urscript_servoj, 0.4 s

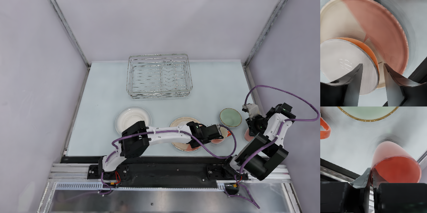R joints -43 75 54 -63 -21 -72, 178 -433 100, 32 18 -93, 50 -87 0, 4. L joints -77 127 104 -48 -19 0, 166 -137 58, 39 -22 -89, -89 -33 -31, 37. Camera -176 11 955, 52 2 -86, 1 -100 -2
servoj([-0.7562, 1.3020, 0.9455, -1.0986, -0.3614, -1.2544]) # right
rq_move(244) # right
servoj([-1.3370, 2.2205, 1.8111, -0.8344, -0.3251, -0.0044]) # left
rq_move(148) # left

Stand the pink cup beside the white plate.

servoj([-0.7234, 1.2849, 1.1238, -1.2645, -0.3806, -1.2188]) # right
rq_move(255) # right
servoj([-1.3639, 2.2014, 1.9778, -1.0204, -0.3282, -0.0316]) # left
rq_move(147) # left
